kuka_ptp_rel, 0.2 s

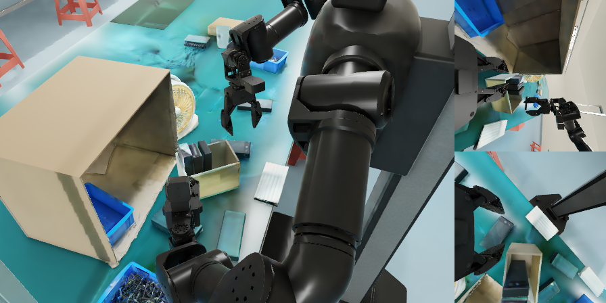R joints -60 -57 86 -122 11 12 75, 288 -142 118, -19 16 -97, 63 78 0, 82. L joints 13 72 -34 -104 44 -28 -24, 351 171 173, 47 -85 -24, -88 -48 0, 30. Camera 7 705 872, 27 -67 -69, -93 -38 0

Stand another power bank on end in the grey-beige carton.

R: PTP_REL {A1 0.26, A2 0.75, A3 1.26, A4 -1.20, A5 7.25, A6 -2.94, A7 1.91}
R: GRIP(82.9)
L: GRIP(29.6)
